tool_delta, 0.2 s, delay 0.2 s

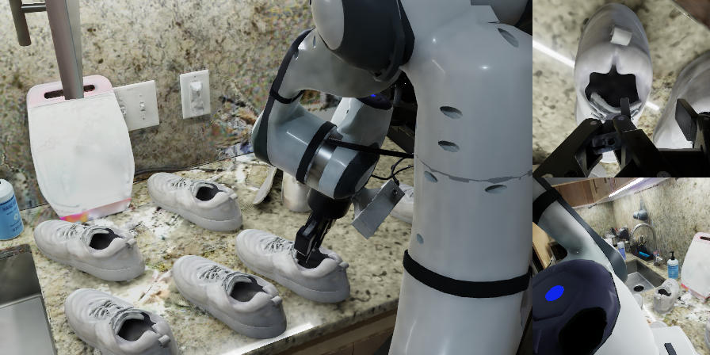R 80 763 873, -23 97 10, -53 -3 -85, 47. Camera 883, 0 57 82, 100 0 0

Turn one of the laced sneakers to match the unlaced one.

R499495554501501500501
